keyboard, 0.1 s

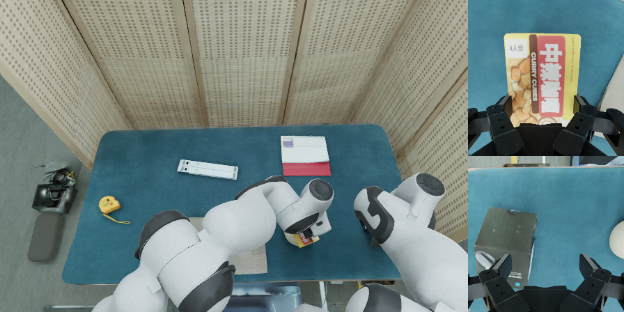R 475 987 293, 0 100 0, -100 0 -1, 85. L 228 1067 316, 0 100 0, -93 0 -37, 70. Camera 1170, -2 87 50, 100 2 0

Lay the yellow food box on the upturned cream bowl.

L> d1 f3 s1 x40
